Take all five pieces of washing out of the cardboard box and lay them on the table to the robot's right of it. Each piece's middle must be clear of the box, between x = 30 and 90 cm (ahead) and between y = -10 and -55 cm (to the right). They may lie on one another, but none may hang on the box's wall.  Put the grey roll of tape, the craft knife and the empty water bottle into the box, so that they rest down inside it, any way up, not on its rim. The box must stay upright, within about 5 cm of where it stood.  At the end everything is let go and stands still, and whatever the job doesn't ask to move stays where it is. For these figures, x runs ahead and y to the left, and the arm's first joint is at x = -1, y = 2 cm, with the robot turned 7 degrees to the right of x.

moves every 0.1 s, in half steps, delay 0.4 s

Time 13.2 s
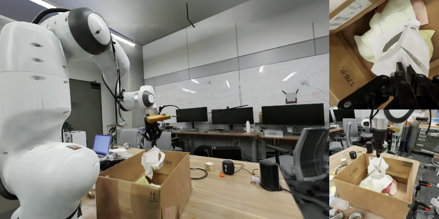C498 R482546451508599507419510442007e440443341

hold
hold
hold
hold
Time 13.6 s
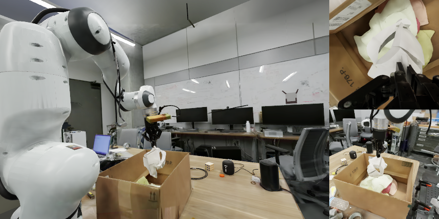C498 R482546451508599507419510442007e440443340

hold
hold
hold
hold
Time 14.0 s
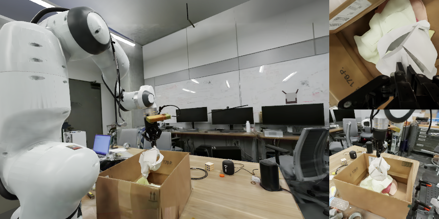C498 R482546451508599507419510442007e440443340

hold
hold
hold
hold
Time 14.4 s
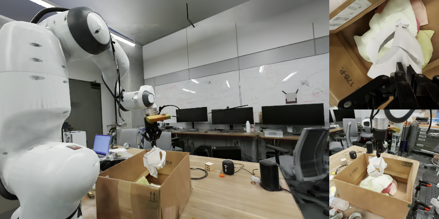C498 R482546451508599507419510442007e440443340

R506452499504512498493
R512406499507526495493
R529366493509538493493
R545342485509546491493
R571350472507544491493
R593368465505540493493
R603410464502528496493
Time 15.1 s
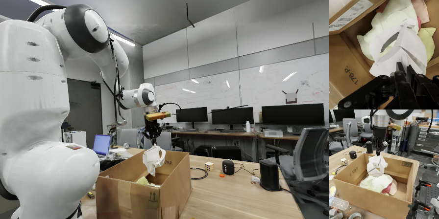C498 R483541452509599509416513447007e439443338

R603442466498518498493
R599466471496512498493
R570482482494506499493
R573490484494504501493
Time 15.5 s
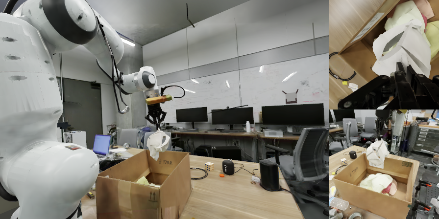C498 R492519448515598513409519464007e437441330

R577496485492502501493
R592500481492502501493
R577502487494502501493
R579504487494500501493
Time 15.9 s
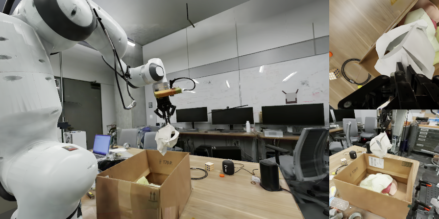C498 R505513442517598514407520471007e438441328

R581506487
R591506486
R576506491
R580510493498502502493
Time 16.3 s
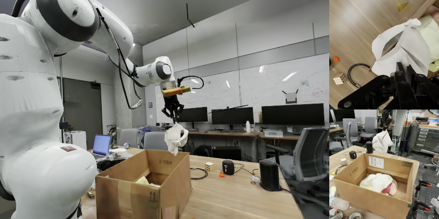C498 R516513438517598513406521471007e440442330

R580514495
R592516494
R576514499
R580520499
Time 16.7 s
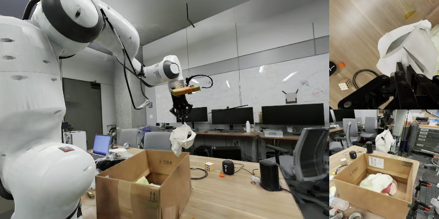C498 R528513433518598512407521471007e443442332

R582526499500502502493
R590532496
R576528499
R579534501
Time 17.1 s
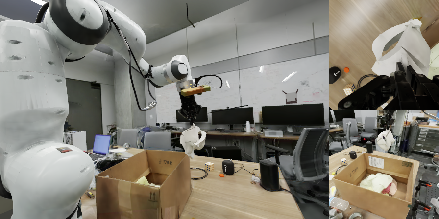C498 R538515429518598511406520471007e446443335

R579538501502504502493
R586546498
R572538500
R574546500500504500493
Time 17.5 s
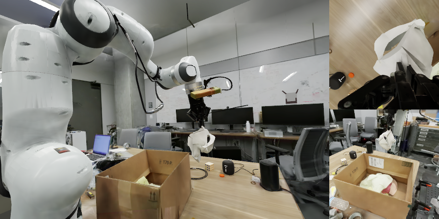C498 R548519426518598511406520472007e450444338

R575550502502506500493
R580560499502506500493
R567550502
R566556500
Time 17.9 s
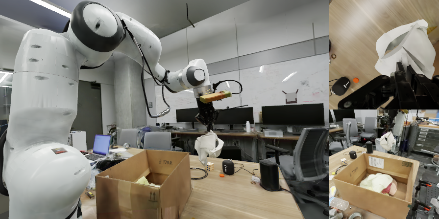C498 R558525423518598511406520474007e454446342

R567562502502504500493
R572570500502506500493
R561560501
R563564501502506502493
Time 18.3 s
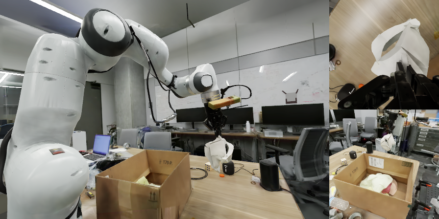C498 R567532420519598511405521476007e459448345

R565568503
R570576500502506500493
R561564503
R561570501502504500493
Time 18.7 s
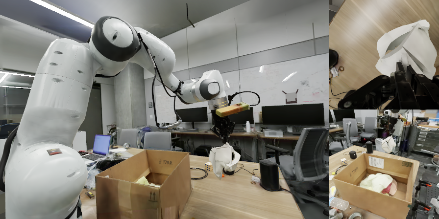C498 R574540417520597511405522479007e463451349

R563572503502504500493
R568578500504506500493
R559566501
R561570501
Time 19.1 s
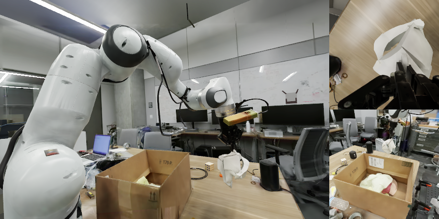C498 R582549415521597511404522481007e468455352

R563574503502504502493
R569580502504506502493
R559570507504504502493
R557578508
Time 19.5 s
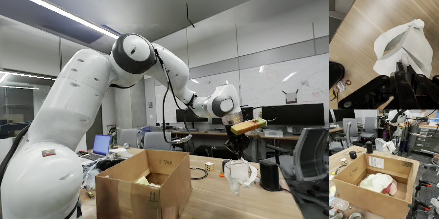C498 R589558412522597511404523484007e474459355

R553586510504504502493
R553592510504504502493
R546580513
R534576516
